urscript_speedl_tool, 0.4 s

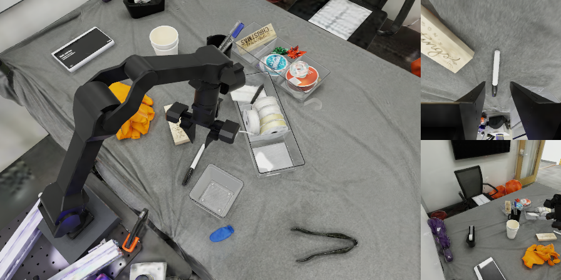R -31 659 332, -13 94 -32, 92 -1 -39, 35. Camera 725, 0 89 46, 100 0 0

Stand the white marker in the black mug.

speedl(in_tool([0.038, 0.001, 0.114, 0.01, 0.03, 0.01]), a=5)
rq_move(154)
